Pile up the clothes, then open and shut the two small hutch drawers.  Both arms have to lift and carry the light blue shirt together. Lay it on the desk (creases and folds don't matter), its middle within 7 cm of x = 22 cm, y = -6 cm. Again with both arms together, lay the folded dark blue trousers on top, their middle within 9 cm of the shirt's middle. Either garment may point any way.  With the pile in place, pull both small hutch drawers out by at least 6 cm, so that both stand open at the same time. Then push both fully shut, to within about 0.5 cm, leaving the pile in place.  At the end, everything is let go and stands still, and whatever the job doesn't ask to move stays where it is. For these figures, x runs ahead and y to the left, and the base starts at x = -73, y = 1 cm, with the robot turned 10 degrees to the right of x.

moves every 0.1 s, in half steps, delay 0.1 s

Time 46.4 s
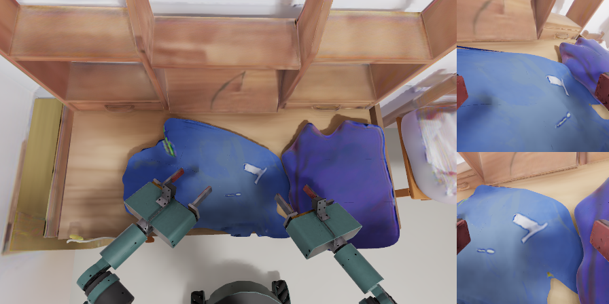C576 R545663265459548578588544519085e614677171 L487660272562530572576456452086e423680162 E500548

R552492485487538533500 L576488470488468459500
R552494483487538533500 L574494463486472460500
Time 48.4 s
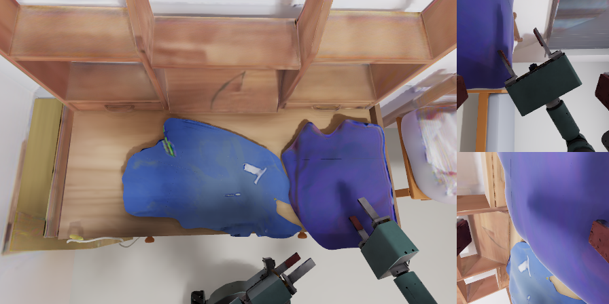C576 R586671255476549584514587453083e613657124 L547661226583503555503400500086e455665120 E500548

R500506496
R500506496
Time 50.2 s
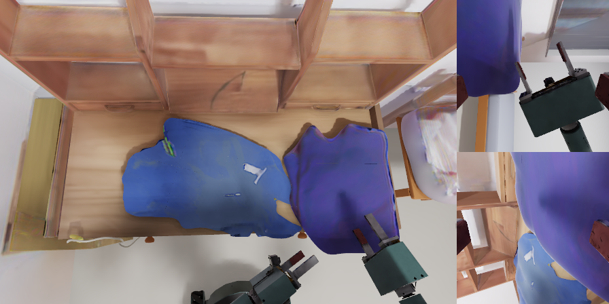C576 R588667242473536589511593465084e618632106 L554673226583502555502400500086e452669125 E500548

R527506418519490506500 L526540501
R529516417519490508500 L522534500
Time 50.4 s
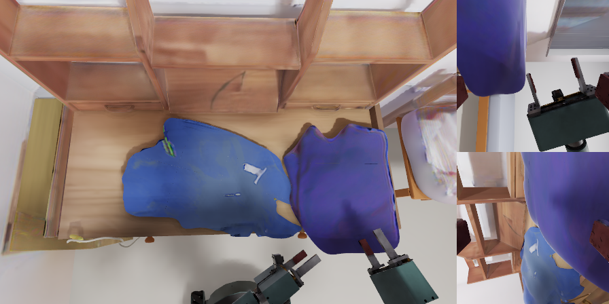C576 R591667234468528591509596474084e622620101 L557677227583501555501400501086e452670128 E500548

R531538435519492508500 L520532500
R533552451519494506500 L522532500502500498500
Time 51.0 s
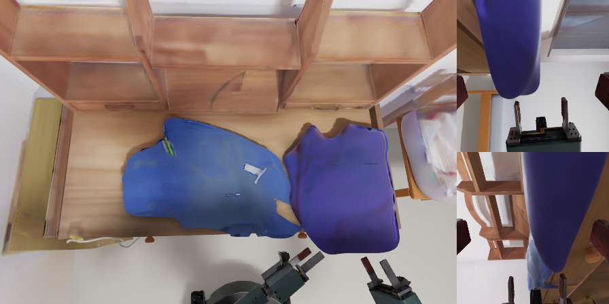C576 R600685222462505593501600495084e628629104 L563687227583500556500400500086e448675138 E500548

R510522501508500503500 L504508500
R502506500e514506505
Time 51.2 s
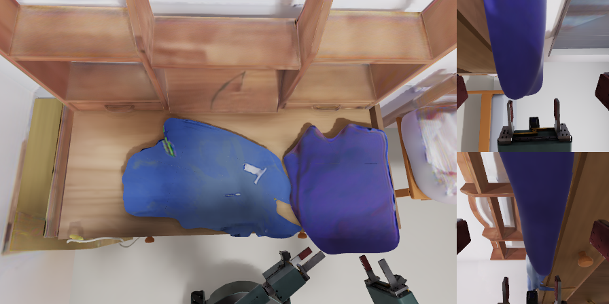C576 R601688222462502593500600498084e629632105 L563688227583500556500400500086e447676140 E500548

hold
hold
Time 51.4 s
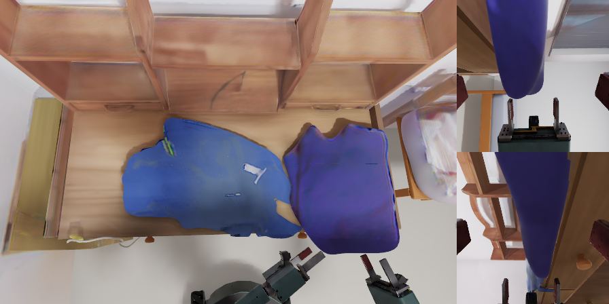C576 R602688222463501593500600499084e630633106 L563688227583500556500400500086e447676140 E500548

hold
hold
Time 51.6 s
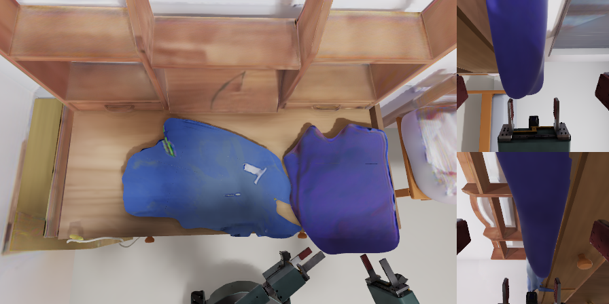C576 R602688222463501593500600499084e630633106 L563688227583500556500400500086e447676140 E500548

R493504507498502500500 L503500506
R484506514498504500500 L507500511
R477506528 L518500520
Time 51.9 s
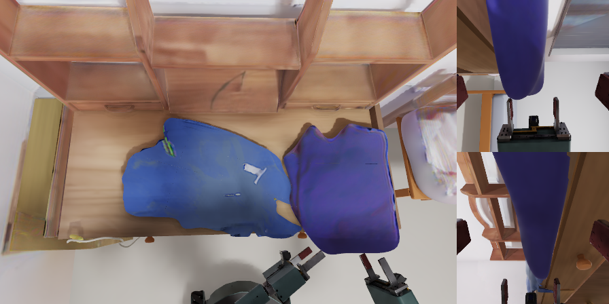C576 R600689224464502593500600498084e628634106 L564688228583500555500400499086e448676141 E500548

R472506539500504500500 L527500527500498498500
R475502546 L533498530
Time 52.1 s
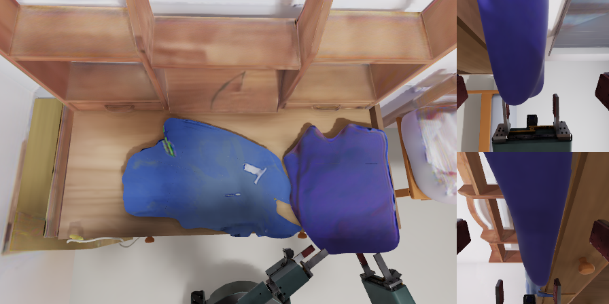C576 R598689228465502594501600498084e626637107 L567688230583500556500400500086e450676144 E500548

R481500546 L537498528
R489498533 L530496523
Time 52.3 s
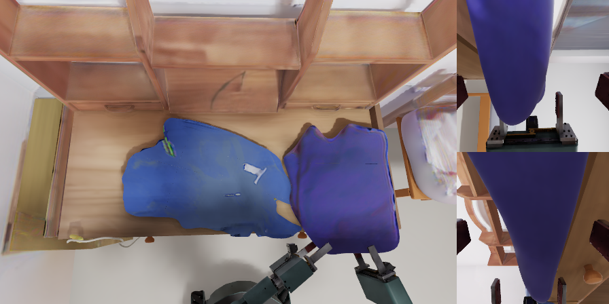C576 R596690233466502594501600498084e624640109 L571688233583500556500400500086e453676148 E500548

R492500521 L519498514
R497500512500500500460 L509500507500500500460
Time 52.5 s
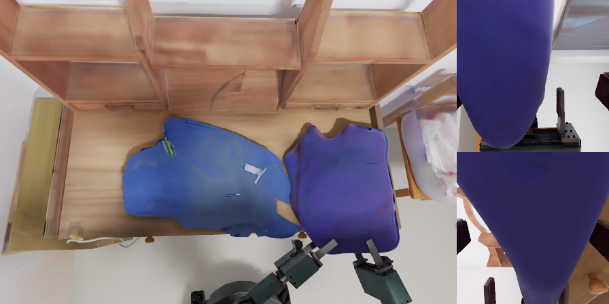C576 R595689235466502594501600498084e624642110 L573688235583499556500400499086e455675150 E500548

R498500502500500500460 L502500502500500500460
R500500500500500500460 L500500500500500500460
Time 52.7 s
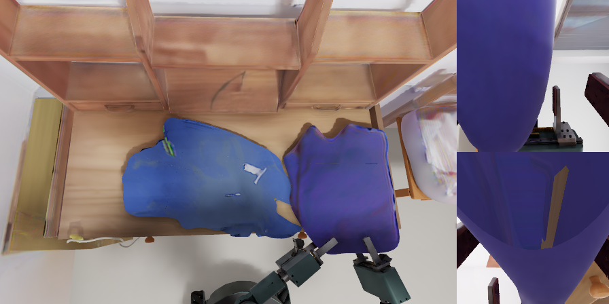C576 R595689236466501594501600499052e623642110 L573688235583499556500400499053e455675151 E500548

R500500500500500500460 L500500500500500500460
R500502500500500500460 L502500500500500500460
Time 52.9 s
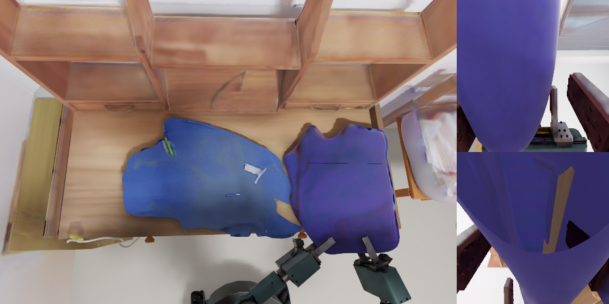C576 R595689236466501594500600499049e623642110 L573688235583500556500400500047e455675151 E500548

R500502500500500500460 L502500500500500500460
R500502500500500500460 L500500500500500500460
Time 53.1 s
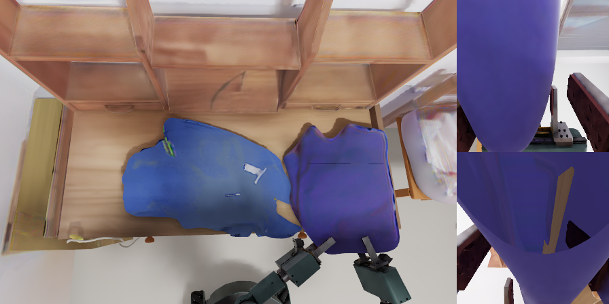C576 R595689236466501594500600499049e623642110 L573688235583500556500400499047e455675151 E500548

hold
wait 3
R500486502504500500490 L500486502504500500490
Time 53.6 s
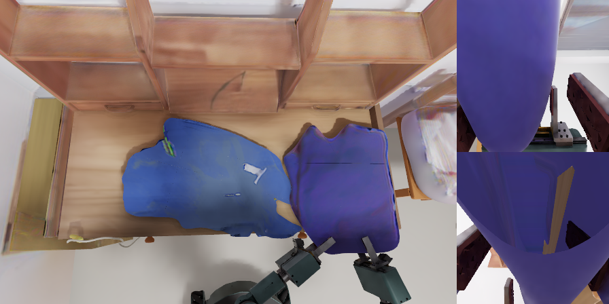C576 R595689236466501594500600499049e623642110 L573688235583500556500400499047e455675151 E500548

R500472504508500501490 L500472504508500501490
R499442512514500499490 L501444514514500499490
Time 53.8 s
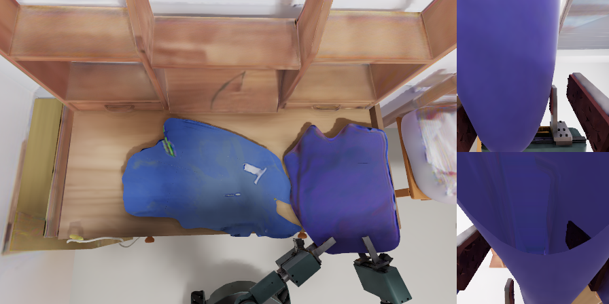C576 R595686237466498594499600501049e623642110 L573686236583499556500400497046e456675150 E500548

R500418520520500498490 L500420520520500500490
R499398530524500498490 L499398530524500500490
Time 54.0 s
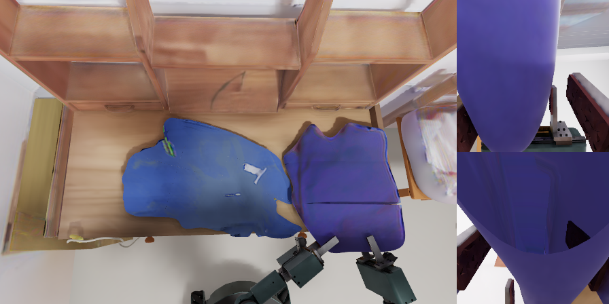C576 R595677239466492594499600509049e623642110 L573677238583494556500401490046e458674150 E500548

R496386536526500499490 L500390536524500500490
R494384542526500499490 L496386542524500500490
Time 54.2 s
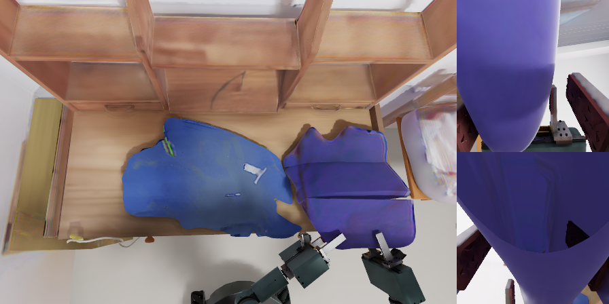C576 R595665243466483593499598517049e623643111 L573665242583489555500402481045e461673150 E500548

R492382543526500499490 L491384545524500500490
R488386543524498498490 L488390543522498500490
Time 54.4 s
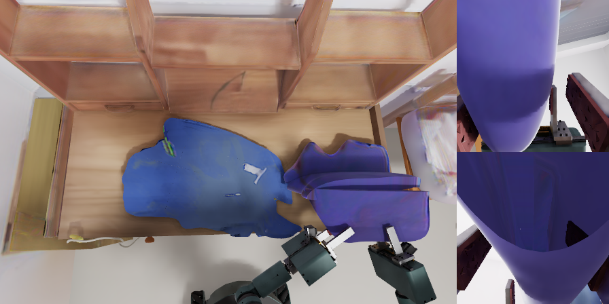C576 R594653247466475591498596526049e624646113 L572653246583485554501404472045e464671152 E500548

R481386546522498498490e514546540 L483386547522498498490
R467398549521498496490 L471398547518496498490
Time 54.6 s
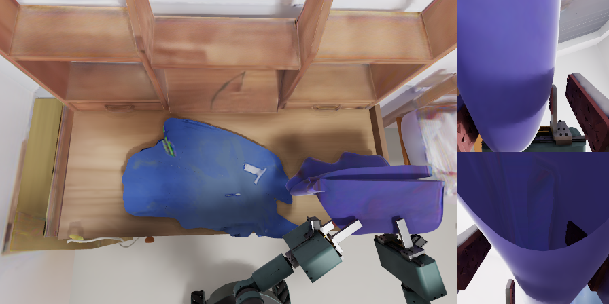C576 R592641253465468588498594534049e624651117 L570641251582480553501407464045e467670155 E500548

R455406548519496496490 L459410546516496498490e522488524
R437428548513494495490 L439432544510494497490
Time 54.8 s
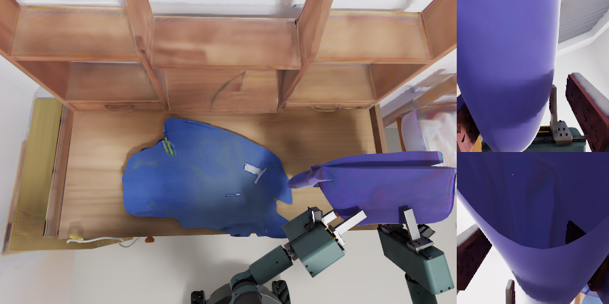C576 R588631258464463585498592539049e624657123 L566632256581477553501409459045e469669157 E500548

R419440548509492495490 L421444544506492497490
R404454551505492494490 L409462543504492496490
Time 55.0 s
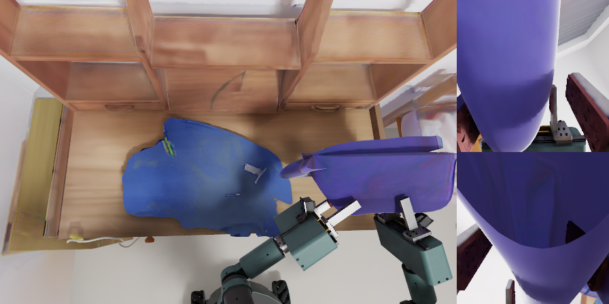C576 R579625263461461583498591542049e621664132 L558626261580474555501410457045e469669159 E500548

R394466552503492494490 L397470546502490496490
R388474551503490492490 L393480546500490496490
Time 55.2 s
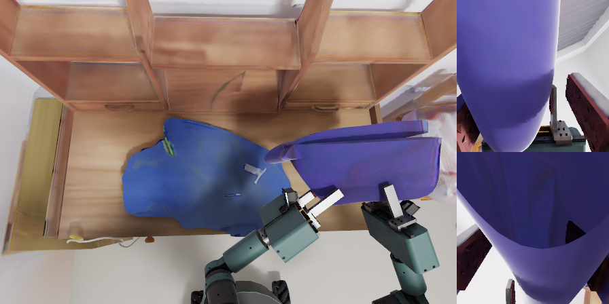C576 R568622269458462582498591542049e617669141 L547623266577473558501410456045e467670160 E500548

R389478549501490492490 L393484544499490494490
R393482550501490494490 L395488542499490494490e475512514
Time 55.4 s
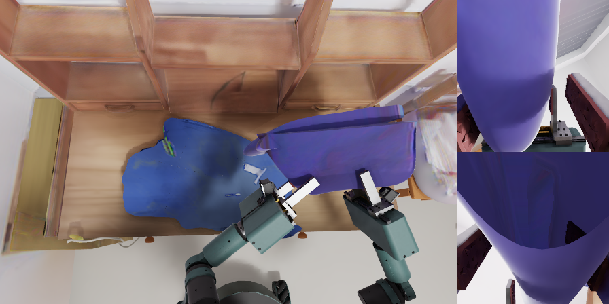C576 R556620274453463580498591541049e611673151 L535621271574472561501410457045e464672162 E500548

R386486551501490494490 L393492544498490496490
R386492551499490494490 L391496546498490496490
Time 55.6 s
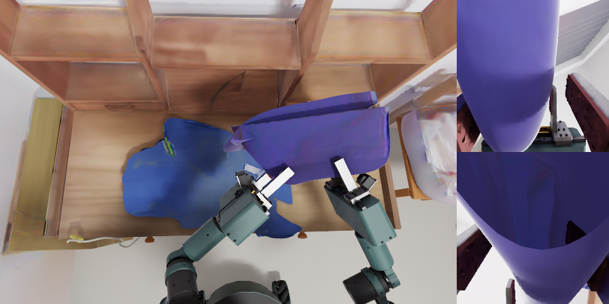C576 R545619280450464579498592540049e605675161 L523620276571471564501410457045e460673164 E500548

R386496551499490492490 L391498546498488496490
R396512554497490494490 L401514546494490495490
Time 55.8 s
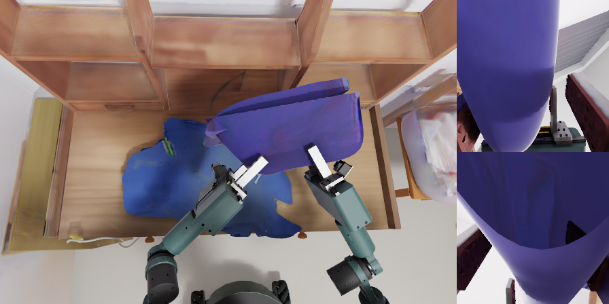C576 R533618286446466577498592539049e599676170 L512620280568470567501409459045e456675166 E500548

R410522555494492495490 L415528548490492495490
R445556527490496497490 L449556523488494499490
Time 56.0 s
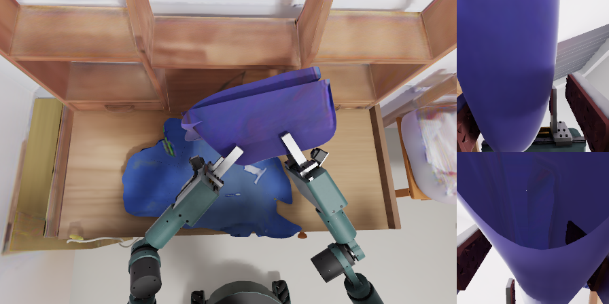C576 R523622292443470576498593536049e594675176 L502624286565472570501408462045e452676167 E500548

R480578496488498497490 L484576494488498501490
R497578468486500497490 L497578466486500499490
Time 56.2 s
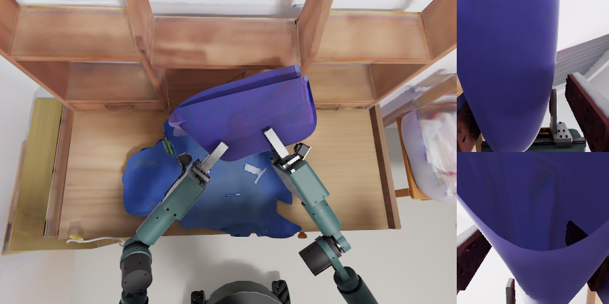C576 R520629292442473577498595532049e592674174 L499631285564475573501406466044e449677164 E500548

R501572450486500499490 L501570448484502498490
R499568432486500499490 L503566430484500500490
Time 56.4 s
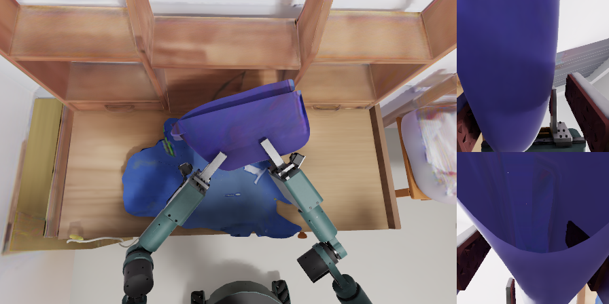C576 R520637287442478578498596526049e593674166 L499638280564479573501404471044e448677157 E500548

R500562422486500499490 L502560420484500500490
R500558418486500499490 L502558418482500498490e498484399
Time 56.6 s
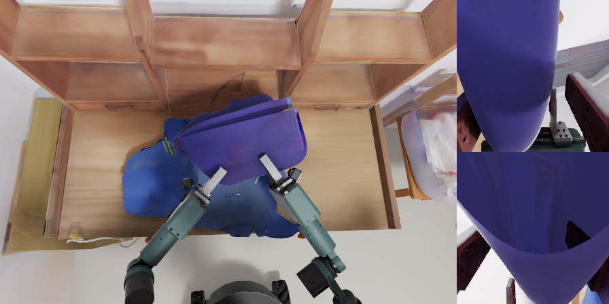C576 R520644278442482579498598521049e593671156 L499645272564483575501403477044e448676147 E500548

R500554418484500496490 L502554418482500500490
R501550416482500496490 L503546416482500500490
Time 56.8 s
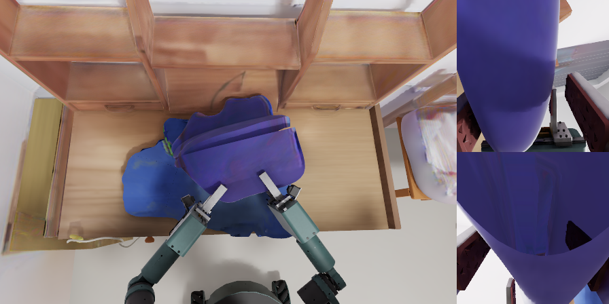C576 R520649270442487580498599515049e594667145 L500650263564488576501401483044e449674136 E500548

R501542416484500498490 L503542414482500498490
R500542422486500499490 L502542420482500498490
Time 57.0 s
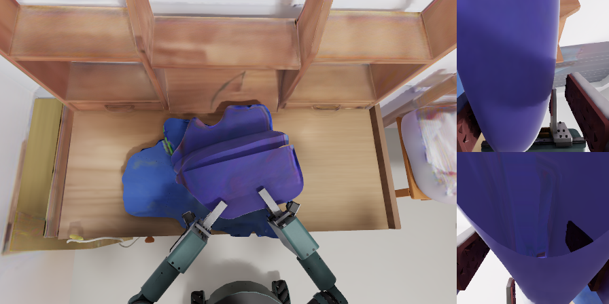C576 R520654261442492581499600509049e594662136 L500654254564492576501401489044e449670126 E500548

R500542424484500498490 L502540422482502500490
R500548446488500497490 L502548442486502501490
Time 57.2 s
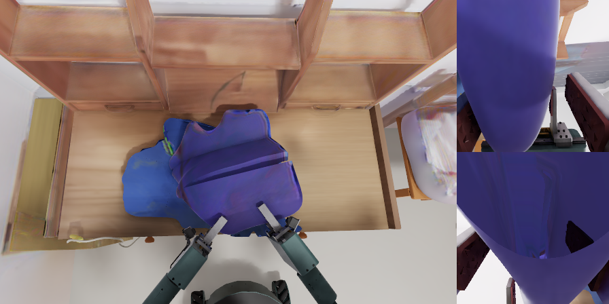C576 R520658252442497581499600502049e594656128 L500658246564497577501400495044e448666118 E500548

R500554464492500497490 L502554460492500499490
R500562480 L502562478
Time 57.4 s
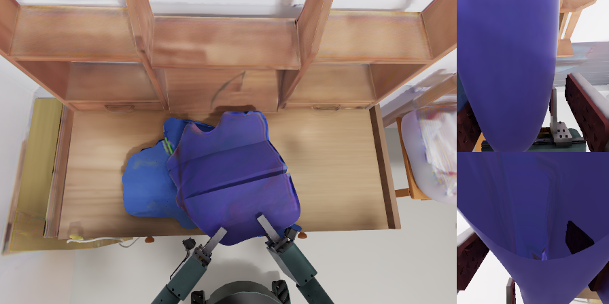C576 R520664248442500581499600499049e594653125 L500663242564499577500400498044e444665114 E500548

R501568492 L501566492
R500554498 L500552498
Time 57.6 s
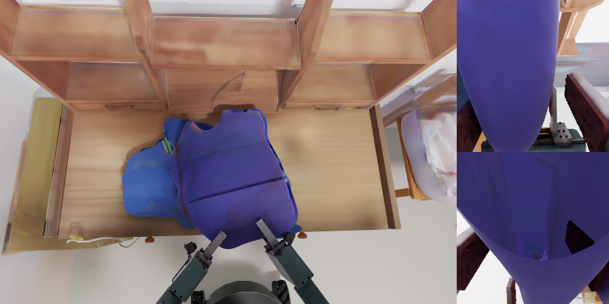C576 R521671247442501581499600498049e594653124 L500671241564499577500400499043e436666114 E500548

R500538500e509516513 L502538498
R498520500502500498529e509512509 L502518500500500500536e479508508
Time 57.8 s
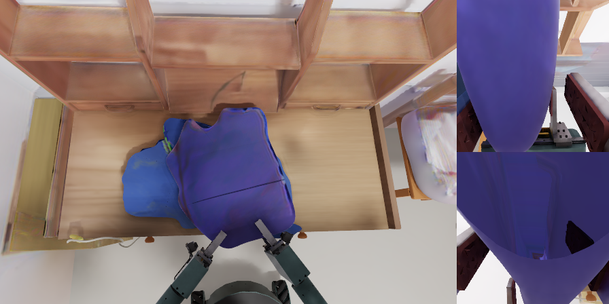C576 R521675247442501581499600498049e595654125 L500675241564499577500400499043e431668116 E500548

R498504500502500500529 L500504498500502500536
R500500500500500500522 L500500500500500500528
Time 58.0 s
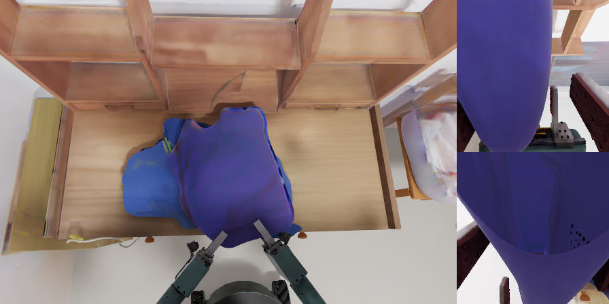C576 R520676247441501581501600500073e595655126 L501675241565499576499400499069e429669116 E500548

L500502500500500502509
hold
